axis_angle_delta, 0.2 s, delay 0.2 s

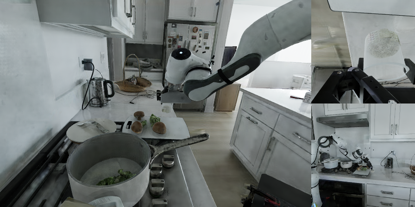R 688 -63 119, 43 -43 -80, 71 70 0, 64. Camera 225 584 408, 61 -71 -35, -75 -66 5

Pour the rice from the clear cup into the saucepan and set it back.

position: -0.1 -0.2 0.2; rotation: -0.16 0.99 0.05 0.2; gripper: 6.2
